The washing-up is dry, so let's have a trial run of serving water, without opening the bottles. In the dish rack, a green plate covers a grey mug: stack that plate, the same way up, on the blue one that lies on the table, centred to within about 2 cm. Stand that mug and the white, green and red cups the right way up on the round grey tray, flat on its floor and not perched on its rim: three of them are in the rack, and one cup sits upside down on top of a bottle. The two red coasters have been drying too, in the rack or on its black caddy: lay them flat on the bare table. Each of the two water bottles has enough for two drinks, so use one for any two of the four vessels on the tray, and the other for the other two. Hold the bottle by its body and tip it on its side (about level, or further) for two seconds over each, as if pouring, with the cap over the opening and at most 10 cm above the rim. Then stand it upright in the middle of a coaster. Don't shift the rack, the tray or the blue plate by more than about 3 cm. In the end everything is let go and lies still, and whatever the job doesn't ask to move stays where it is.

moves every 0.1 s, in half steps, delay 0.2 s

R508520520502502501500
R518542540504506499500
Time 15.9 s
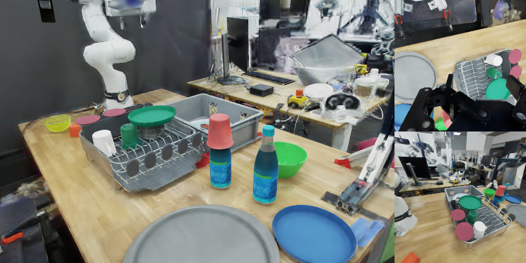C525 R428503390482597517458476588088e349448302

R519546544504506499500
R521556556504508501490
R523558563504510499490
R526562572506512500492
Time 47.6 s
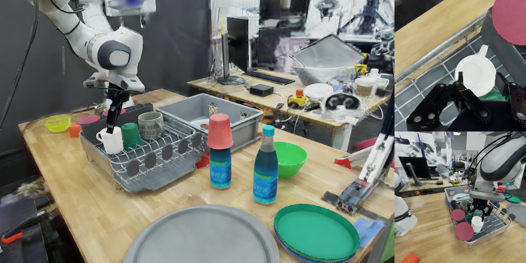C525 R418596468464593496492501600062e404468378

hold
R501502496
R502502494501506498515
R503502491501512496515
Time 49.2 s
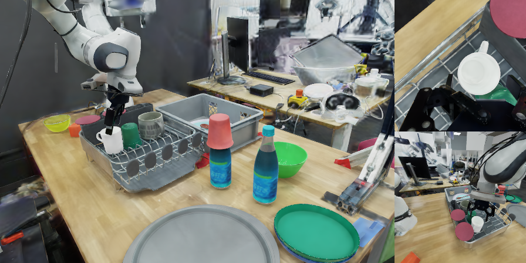C525 R419597467466594500503501600088e403466377

hold
R501504503
R501504503
R501502503
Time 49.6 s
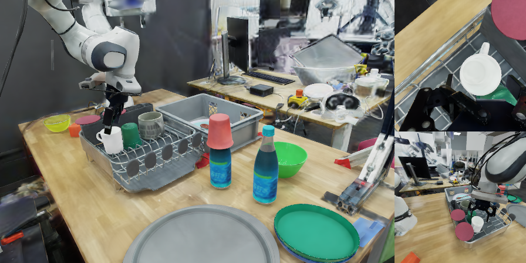C525 R419596466467594501503500600088e402466376

R501502503
R501502503
R501502503
R501502503
R501502503
R501502503
R501502503
R501502503
R501502503
R501502503
R501502503
R494522506
R487542508501498503500
R484548509
R484544509
R489528509
R493512508
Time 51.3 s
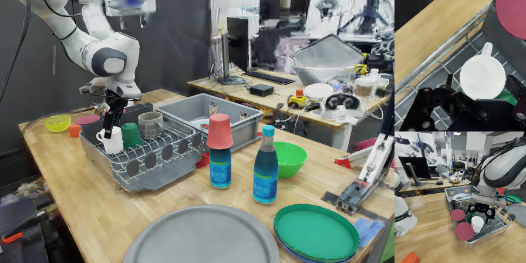C525 R417601466466594500502501600088e402467378

R495500509501502503460
R496494507501502503460
R496492507501502503460
R497494503501500503460
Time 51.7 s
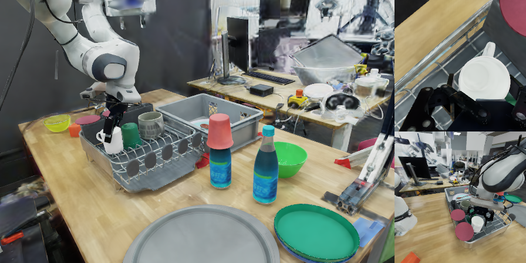C525 R417604466466594500502501600081e403469379

R496496501499500502460
R496496499499500502460
R494474498499500502460
R495452496
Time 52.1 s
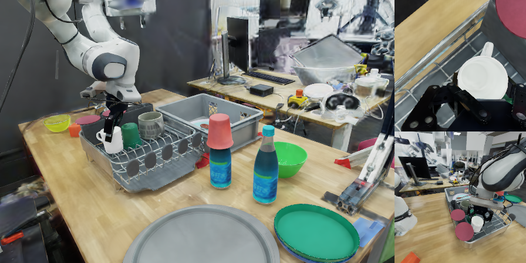C525 R417604467466594501502500600073e403469379

R494412492
R494378485
R494352479
R496340473
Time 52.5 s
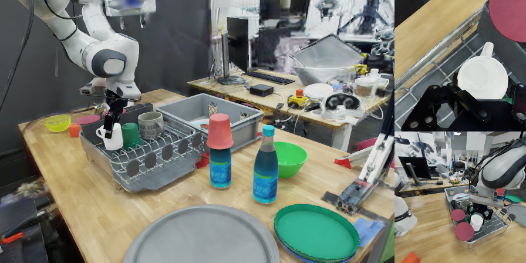C525 R417599469466594502502499600073e402467378

R500382470494504500490
R500428468494504500490
R502472469492504499490
R501496466492502499490
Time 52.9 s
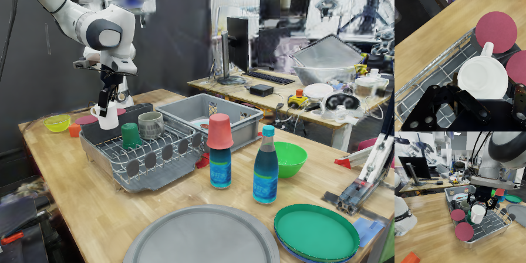C525 R416579470465594504501496600073e399460371

R503502467492502499490
R503500472492502499490
R504496476492502497490
R504492482
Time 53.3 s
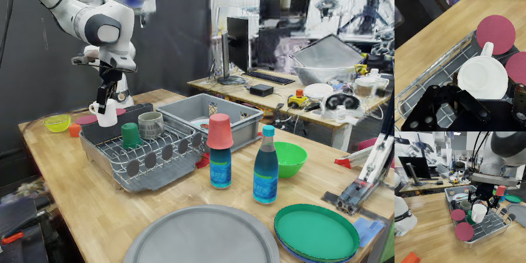C525 R416578468464593503502498600073e398458369

R502490488
R500492494
R499496497
hold
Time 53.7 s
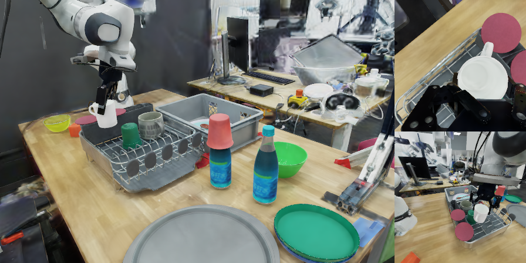C525 R416577466466594501503500600073e398458369

hold
R499504502
R499502504
R501502504
R501502504
R501502504
R501502504
R501502504
R501502504
R501502504
R501502504
R501502504
R501502504
R511488480502496501490
R523474457502492501490
R528468448502492501490
R534458425499490502490
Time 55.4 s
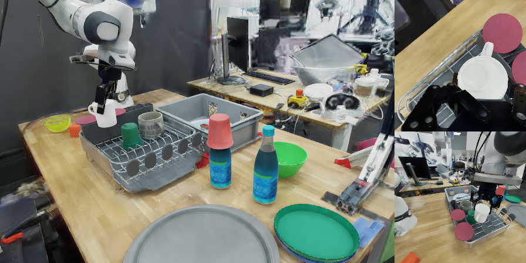C525 R417577465466594500502500600073e398457368

R537454411499488502490
R536452400501484503490
R527462416501486503490
R526468412501486503490
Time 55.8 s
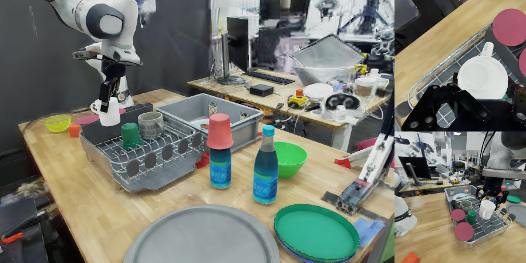C525 R423572458466594499498501600073e398454364

R525474407501486503490
R531478398501486503490
R523482413502488501490
R526482412502488501490
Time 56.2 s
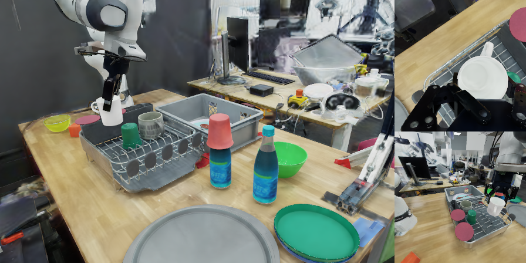C525 R429568446466594497492501600073e397451357

R525484407501486503490
R531486398501484503490
R525486415501488503490
R525488414501488503490
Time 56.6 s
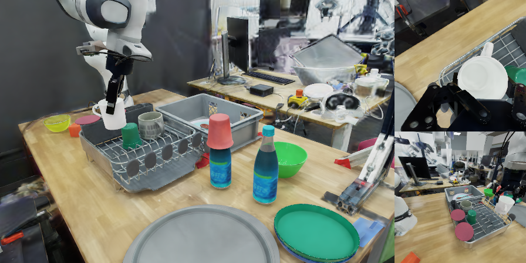C525 R433567437466594495488501599073e396448352

R525490409501486503490
R529490402501484503490
R522490417501486503490
R523490415504488501490
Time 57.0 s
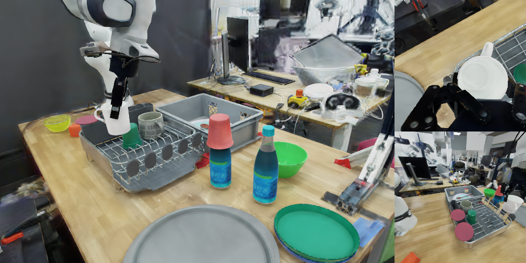C525 R439567426466594493483501599073e395447348

R523490413504486501490
R529492404503484503490
R522492419503488503490
R522490417503488503490
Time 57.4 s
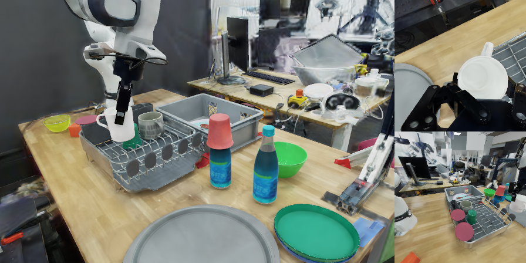C525 R445567415467594491478501597073e395445344

R523492415501486503490
R528490406501484503490
R520490422503488503490
R521492420503488503490
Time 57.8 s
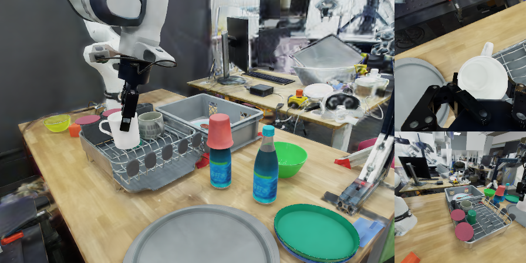C525 R450567404467594489473501596073e395444341

R522492417504486501490
R525492407504484501490
R518492424503488503490
R518496422503488503490
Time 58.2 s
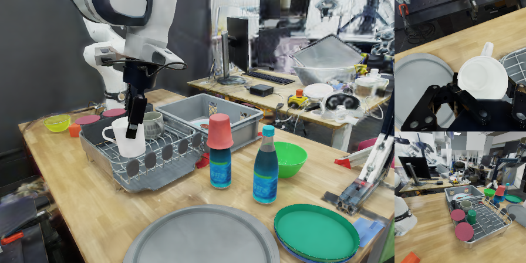C525 R456567393468594488468501595073e395444338

R522500419503486503490
R527502410503484503490
R519502426503486503490
R519510426504486501490
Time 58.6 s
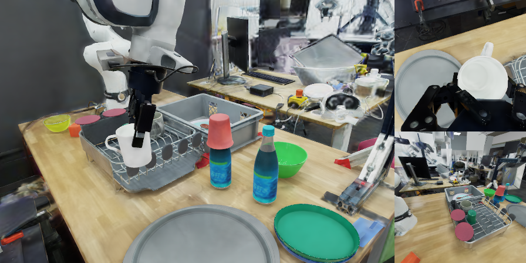C525 R461568382468594486463502593073e395444336

R521518427504484501490
R525528420504484501490
R524526436504486499490
R527540440504486499490
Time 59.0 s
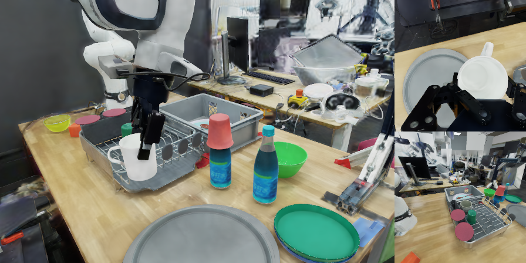C525 R465569371468593484458502591073e396444334

R528554442504484499490
R532568437504482499490
R526558450504486499490
R524566453504486499490
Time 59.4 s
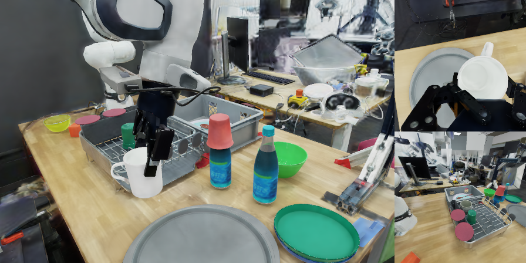C525 R470575360469593482452501588073e399444335

R523574457504486499490
R524584455504484499490
R519570462504486499490
R519574462503486499490
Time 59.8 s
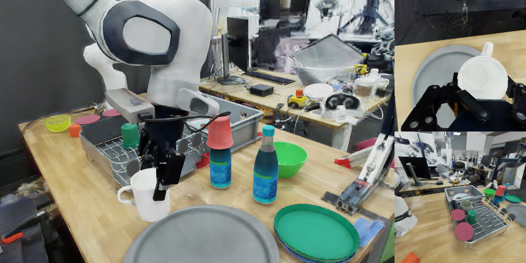C525 R473583355470593481448501585073e404446337

R519578462503486499490
R522586459504486499490
R517572463504488499490
R515574467504490499490
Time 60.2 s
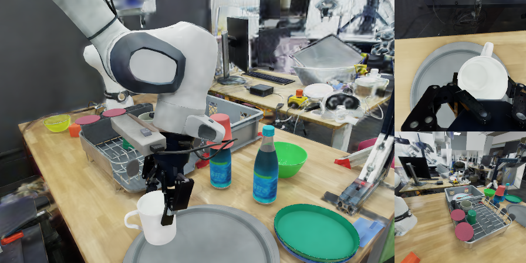C525 R476595349471593479443501582073e411450340

R515568475504490499490
R515564482504492499490
R513558486504492499490
R515550488504494499490
